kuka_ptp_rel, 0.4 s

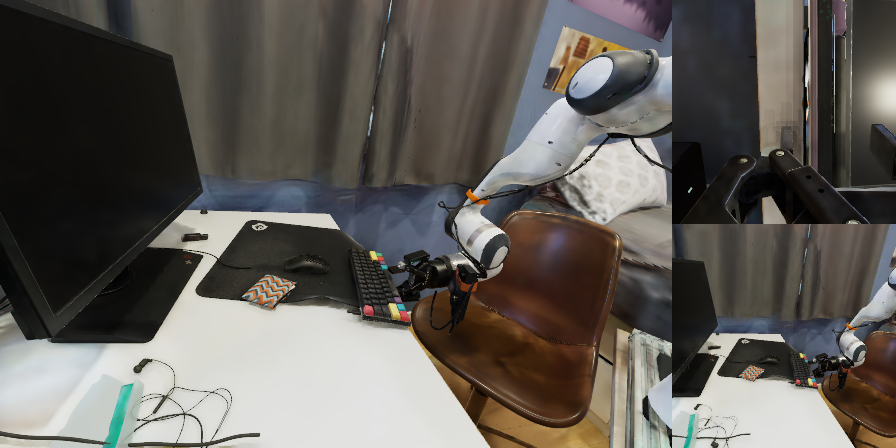R joints -43 58 14 -113 76 102 -78, 519 16 20, 40 91 -6, 3 5 100, 60. Camera 214 593 398, 62 -70 -36, -71 -69 12

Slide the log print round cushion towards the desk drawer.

PTP_REL {A1 -0.26, A2 -13.03, A3 -3.55, A4 -8.27, A5 -6.72, A6 -0.55, A7 1.61}
GRIP(60.0)
